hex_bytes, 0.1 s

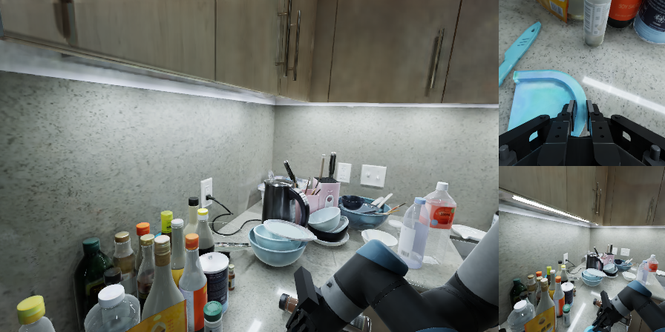R 86 478 410, -59 80 4, 7 0 100, 13. Camera 524, 1 21 98, 100 -3 0

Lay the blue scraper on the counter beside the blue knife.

7EB7FC81D800800800FF6
